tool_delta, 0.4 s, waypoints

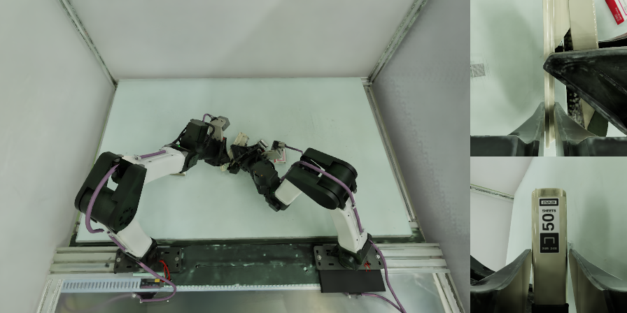R 5 803 469, -32 12 94, 46 88 4, 38. L -35 809 436, 62 65 44, 76 -36 -55, 8. Camera 867, -1 88 48, 100 1 0

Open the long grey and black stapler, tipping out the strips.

R499501500500500500522 L500501500499501501492
